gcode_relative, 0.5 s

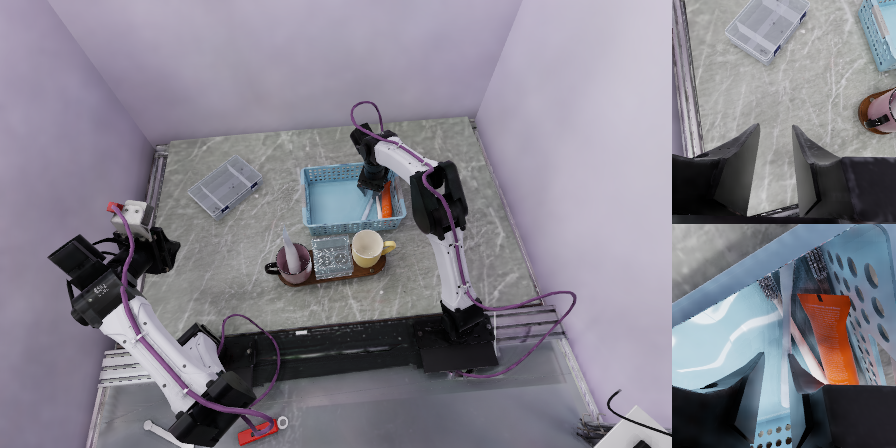R 440 -152 31, 23 -12 -97, -46 -89 0, 23. L 207 347 261, 85 -21 -48, -23 -97 2, 34. Camera -148 -1 940, 47 -3 -88, -10 -100 -2

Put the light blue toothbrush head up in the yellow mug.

T1 G91 G1 X-2.0 Y-0.5 Z-3.7 A-0.2 B0.8 C-0.1 S22.2
T2 G91 G1 X0.0 Y0.0 Z0.0 A0.0 B0.0 C0.0 S34.0
